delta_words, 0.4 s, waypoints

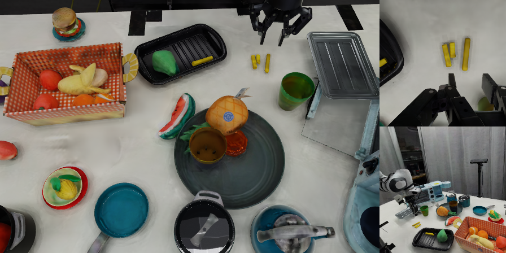R 200 509 496, 3 100 0, 99 -3 -17, 40. Camera 617, 0 89 45, 100 1 0

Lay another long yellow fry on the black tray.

R right 12 down 7 near 12 cw 3 tipleft 2 close 1
